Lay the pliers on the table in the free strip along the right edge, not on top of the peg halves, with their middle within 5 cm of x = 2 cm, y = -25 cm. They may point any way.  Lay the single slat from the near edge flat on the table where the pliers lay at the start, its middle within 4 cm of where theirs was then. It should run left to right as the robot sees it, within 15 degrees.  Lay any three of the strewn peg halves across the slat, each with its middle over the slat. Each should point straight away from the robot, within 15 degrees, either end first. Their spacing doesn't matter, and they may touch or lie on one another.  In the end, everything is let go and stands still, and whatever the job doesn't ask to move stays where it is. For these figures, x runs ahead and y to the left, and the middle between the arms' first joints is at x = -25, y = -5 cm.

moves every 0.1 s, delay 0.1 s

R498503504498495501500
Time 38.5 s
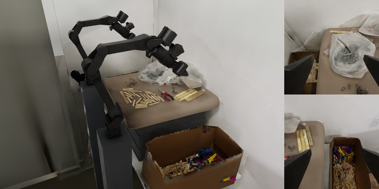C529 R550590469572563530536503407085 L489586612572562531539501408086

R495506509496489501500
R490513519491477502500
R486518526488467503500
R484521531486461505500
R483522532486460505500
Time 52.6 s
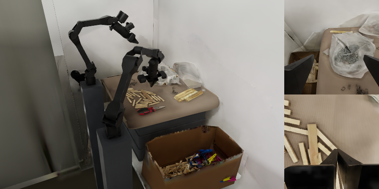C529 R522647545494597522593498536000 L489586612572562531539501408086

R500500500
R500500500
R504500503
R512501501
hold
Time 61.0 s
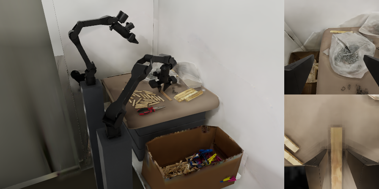C529 R537656548493597522593498537030 L489586612572562531539501408086

hold
R496494497
R491486495
R473481485499500500500
R457481476498500500500
R446487471498500501490
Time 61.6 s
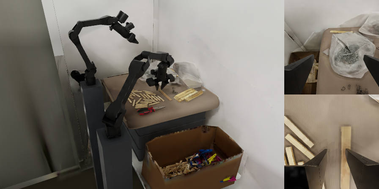C529 R530651544493597521593498537030 L489586612572562531539501408086

R443491469498500501490
R442497468
R442500469498500500500
R443505470498500500500
R444508470498500501500
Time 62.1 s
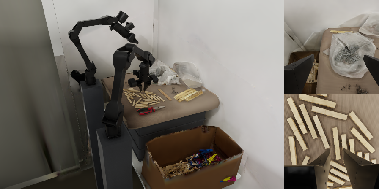C529 R501647529493598518593500538020 L489586612572562531539501408086

R455512476
R465515481499499501500
R481515489
R490513495
R498506499
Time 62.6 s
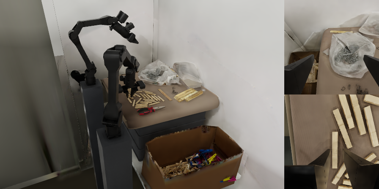C529 R484653519492598516592501538020 L489586612572562531539501408086

hold
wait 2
R501501500
R502504499
R501505499
R500505499
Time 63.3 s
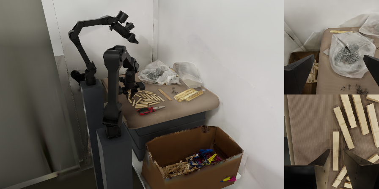C529 R484655518492598516593501538020 L489586612572562531539501408086

R500504500
R500503500
hold
hold
hold
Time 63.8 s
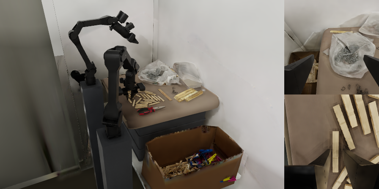C529 R484656518492598516593501538020 L489586612572562531539501408086

hold
R500501500499500500480
R500501499499500500480
R500500500500500499493
R500500500500500500494
R500500500500500500494
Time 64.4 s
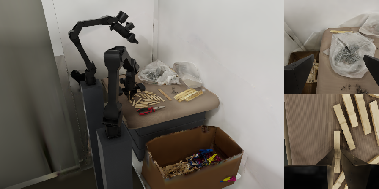C529 R484656518493598516592501538007 L489586612572562531539501408086

hold
R504492502500503500494
R508485505501507500494
R527480517502523501494
R542479527502537502494
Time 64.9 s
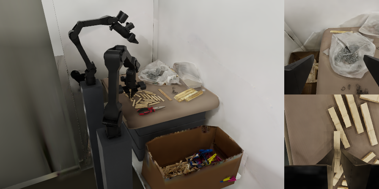C529 R486653520494598517595501531007 L489586612572562531539501408086

R553482533503545502494
R554488534503546502494
R555494535503547502494
R556495535503547502494
R554500533503546503494
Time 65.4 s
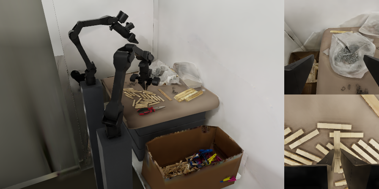C529 R512647536508598520589502455007 L489586612572562531539501408086

R553503533503545503494
R544509528503538502494
R536512523502531501494
R522513514501518501494
R511512506500510501494
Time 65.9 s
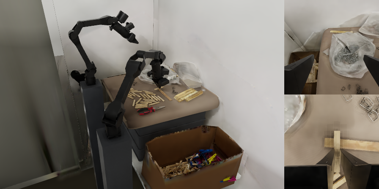C529 R532651549519597514543505410007 L489586612572562531539501408086

R504507502500503500494
R501502501
hold
hold
hold
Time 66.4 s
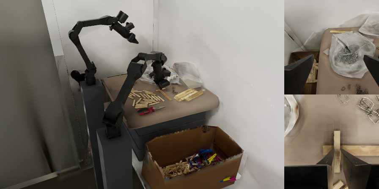C529 R534654550520597513539504408007 L489586612572562531539501408086

R501502501
R501504501
R501504501500500500514
R500504501500500500514
R501502500500500500513
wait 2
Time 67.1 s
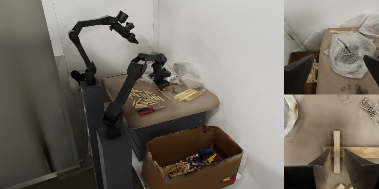C529 R534655551520597513539505408021 L489586612572562531539501408086

hold
hold
R496493496500498500500
R493485493499496500500
R477481479498487500500
R462479467498478499500
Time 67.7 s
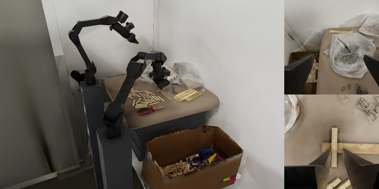C529 R532651548519597513543504410020 L489586612572562531539501408086

R452488458497472499500
R450494456497471499500
R450502455497471500500
R451508457497472500500
R461514465498477500500
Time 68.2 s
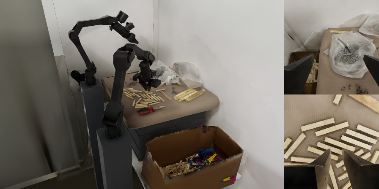C529 R510647527511598516580501440020 L489586612572562531539501408086

R469518473498482500500
R483516486499490499500
R492514494500495500500
R498507499
R499502499
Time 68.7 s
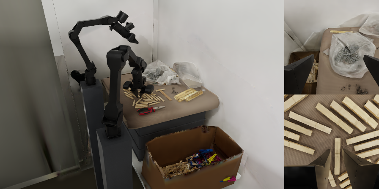C529 R499654518507598516591500459020 L489586612572562531539501408086

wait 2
R501501501
R503503501
R502504501
R501505500
R499504500
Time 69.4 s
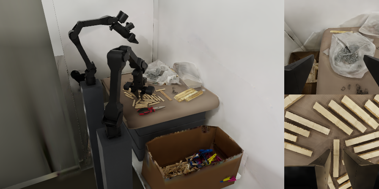C529 R500655518507598516591500459020 L489586612572562531539501408086

R500503500
hold
hold
hold
hold
R500500500500501499480
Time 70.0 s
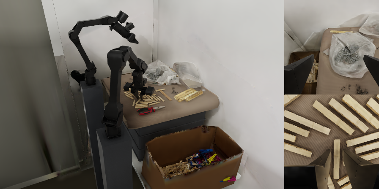C529 R500656518507598516591500459020 L489586612572562531539501408086

R500500501500501500480
R500500500500500500493
R500500500500500500494
R500501500500500500494
R500500500500500500494
R503492502500502500494
R508484505500504500494
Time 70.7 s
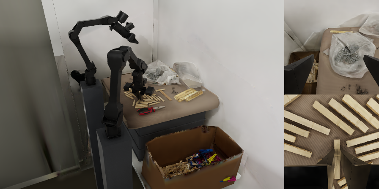C529 R500656518507598516591500458007 L489586612572562531539501408086

R527478518502513500494
R543477527502521500494
R554482535503527500494
R557489537503529500494
R557497537502529500494
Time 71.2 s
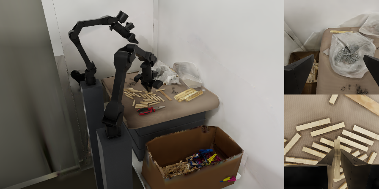C529 R517647530512598516574502433007 L489586612572562531539501408086

R556500536502528500494
R547507529502523500494
R537512524502518500494
R522514514501511500494
R510512507501506500494
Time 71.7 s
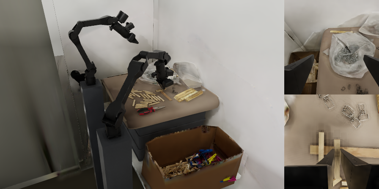C529 R539651545519597512542503409007 L489586612572562531539501408086

R503507502
R502502501
hold
hold
hold
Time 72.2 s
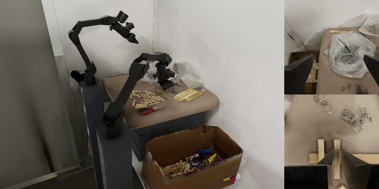C529 R540654546520597512539503408007 L489586612572562531539501408086

hold
R500502499499500501494
R500504500
R499504500499500501514
R499503500500500500514
R500501501500500500513
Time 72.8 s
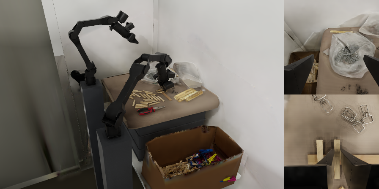C529 R541655545519598510539502408015 L489586612572562531539501408086

hold
hold
hold
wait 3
R496493497500497500500
R492486493500495500500
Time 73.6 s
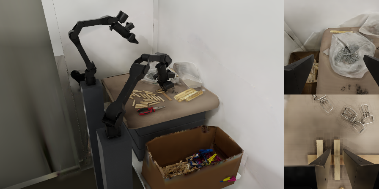C529 R540655545519598510539502408020 L489586612572562531539501408086

R474483481499484500500
R459483471499475499500
R449488464498469499500
R446492462498468499500
R445498460498467499500
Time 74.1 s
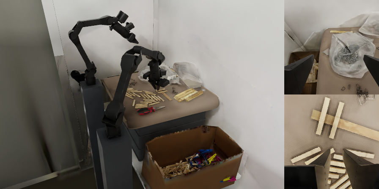C529 R524647533514598515569501428020 L489586612572562531539501408086

R446502460498466499500
R447506461498467499500
R448509463498468499500
R458514470499474499500
R467517476499479500500
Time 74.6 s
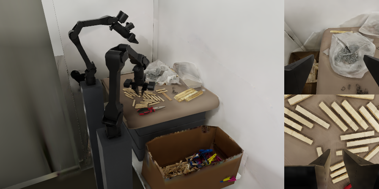C529 R499648514504598517597500476020 L489586612572562531539501408086

R482516486499488500500
R491513494500495500500
R497507499
R499502499
hold
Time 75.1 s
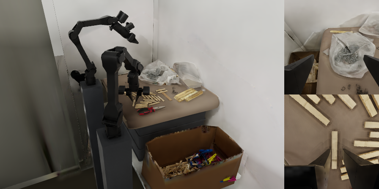C529 R492654509501598518600500491020 L489586612572562531539501408086

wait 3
R499503500
R498505500
R498505501
R499505501
R500504500
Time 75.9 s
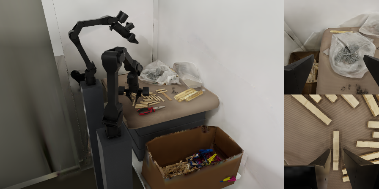C529 R491655509501598518600500491020 L489586612572562531539501408086

R501503499
hold
hold
hold
hold
R500500501500500500480
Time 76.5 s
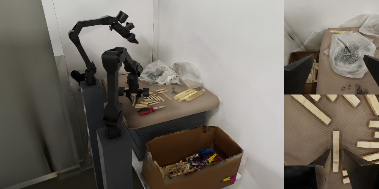C529 R491656509501598518600500491020 L489586612572562531539501408086

R499500501500500500480
R500500500500500500493
R500500500500500500494
R500500500500500500494
hold
R504493502500502500494
R508486504500505500494
R525481513500515500494
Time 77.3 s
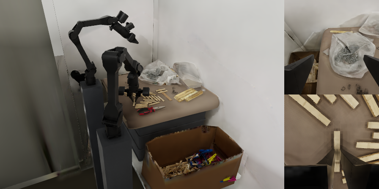C529 R492655510501598518599501489007 L489586612572562531539501408086

R540479522500524500494
R551482528501531500494
R553487530501533501494
R554493531500533501494
R555496531500533501494
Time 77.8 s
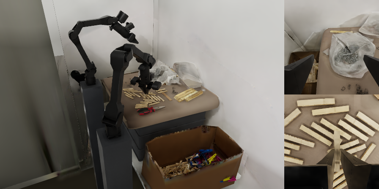C529 R513647522509598516584500446007 L489586612572562531539501408086

R553501530501532501494
R552504529501532501494
R543508524500526501494
R534511520500521501494
R519512512500512500494
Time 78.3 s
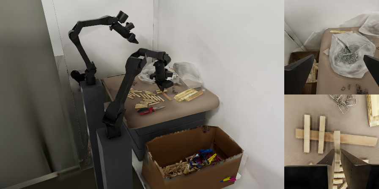C529 R537650536515598508546500411006 L489586612572562531539501408086

R509511505500506500494
R503507501
R501502500
hold
hold
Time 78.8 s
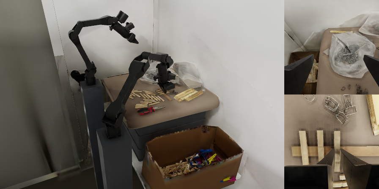C529 R540654538516599506539500408006 L489586612572562531539501408086

hold
R500502500
R500504500
R499504500500500500514
R499503500500500500514
R500501500500500500513
hold
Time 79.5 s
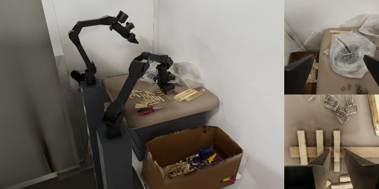C529 R540656538516598506539500408022 L489586612572562531539501408086

hold
hold
hold
R498489499
R497478498
R488458491
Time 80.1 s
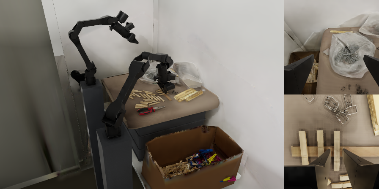C529 R540653538516598506539500408020 L489586612572562531539501408086

R480445483
R481455484
R486470488
R493488494
R498496498
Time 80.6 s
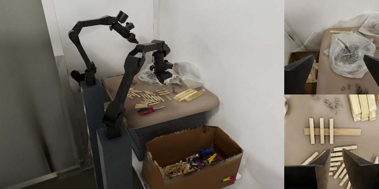C529 R533633532516598507540500408020 L489586612572562531539501408086

hold
hold
hold
hold
hold
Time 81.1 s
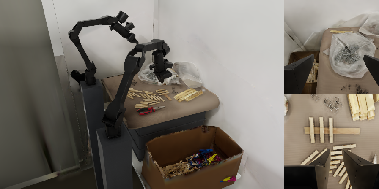C529 R533633532516598507539500408020 L489586612572562531539501408086

hold
hold
hold
hold
hold
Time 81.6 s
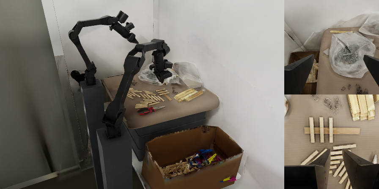C529 R533633532516598507539500408020 L489586612572562531539501408086

hold
hold
hold
hold
hold
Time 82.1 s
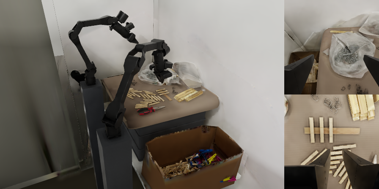C529 R533633532516598507539500408020 L489586612572562531539501408086

done
